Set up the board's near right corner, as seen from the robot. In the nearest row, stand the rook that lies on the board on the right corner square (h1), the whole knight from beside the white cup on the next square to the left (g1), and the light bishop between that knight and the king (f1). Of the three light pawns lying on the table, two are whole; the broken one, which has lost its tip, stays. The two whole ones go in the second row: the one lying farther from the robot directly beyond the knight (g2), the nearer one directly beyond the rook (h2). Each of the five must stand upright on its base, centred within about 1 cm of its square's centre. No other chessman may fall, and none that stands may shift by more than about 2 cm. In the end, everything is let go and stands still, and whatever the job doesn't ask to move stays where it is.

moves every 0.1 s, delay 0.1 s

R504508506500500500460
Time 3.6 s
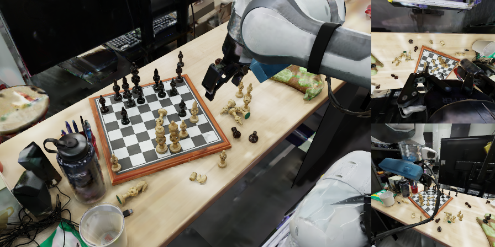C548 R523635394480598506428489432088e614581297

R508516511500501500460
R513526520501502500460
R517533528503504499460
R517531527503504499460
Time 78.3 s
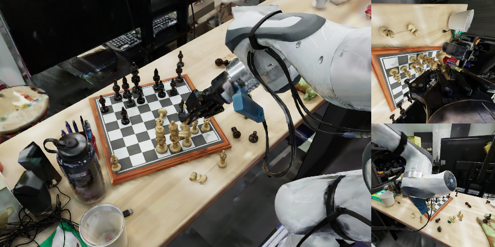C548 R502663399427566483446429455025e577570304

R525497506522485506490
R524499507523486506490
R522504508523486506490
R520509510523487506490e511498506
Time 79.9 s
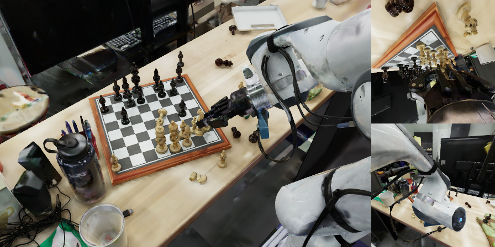C548 R511680411419559500482476405025e578566321

R497509502
R497509502
R497509502
R497509502
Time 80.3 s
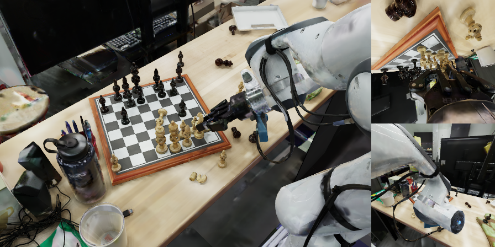C548 R511683411419559500483476404025e577566324

R497507502
R498504502
R498501503
R498499503
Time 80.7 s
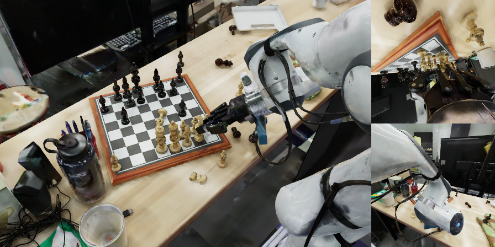C548 R511686411419559500483476404025e577565327

R497498503
R497498502
R498499501
hold
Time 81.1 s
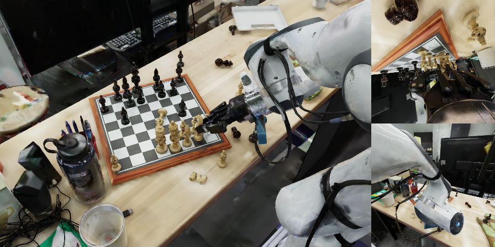C548 R510685411419559500483477404025e577565327

hold
hold
hold
hold
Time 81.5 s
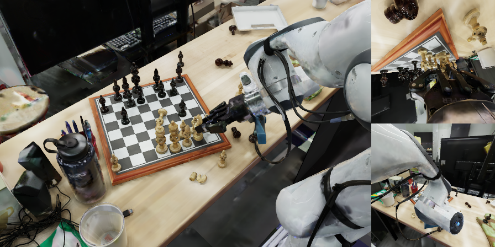C548 R510685411419559500483477404025e577565327

R500503500502500499490
R501506501504500499490
R501506500504500499490
R501508498503500499490
R501510497503500499490
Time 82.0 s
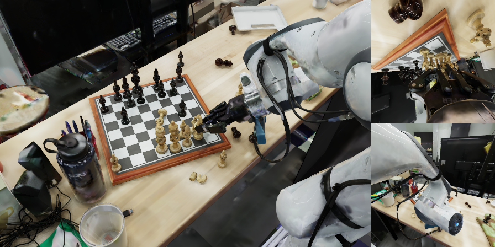C548 R510686413419559503483481403025e577565328

R501511496503500498490
R501510495
R501507494
R500504494
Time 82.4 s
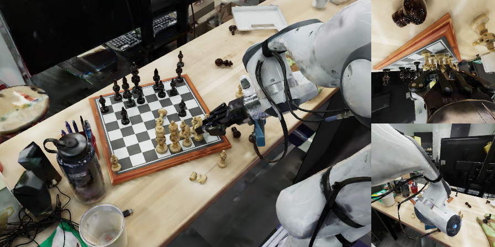C548 R510689413420560504482483403025e577565330

R500502495
R500501495
R500501495
R500501495
